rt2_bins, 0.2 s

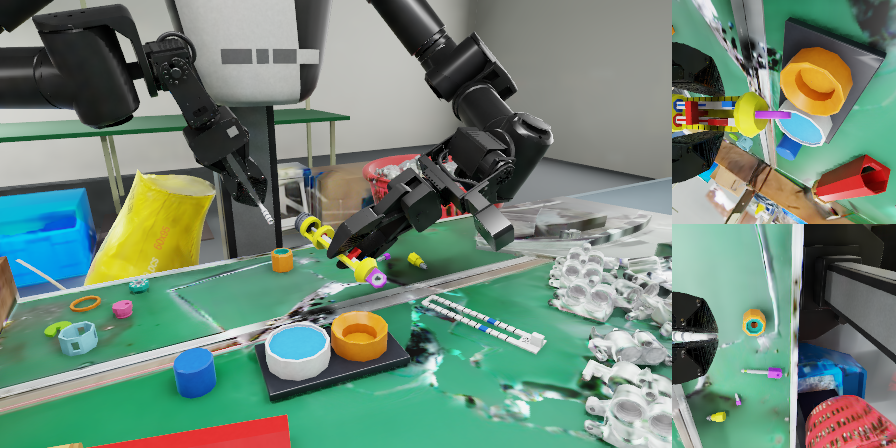R 163 -60 164, -24 45 -86, 8 89 45, 5. L 343 9 114, -17 -81 -55, 38 -57 72, 33. Camera 835 -222 366, -85 39 -34, 42 91 -2

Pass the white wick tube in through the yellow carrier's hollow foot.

0 128 132 130 131 125 139 255 128 128 128 128 128 128 209
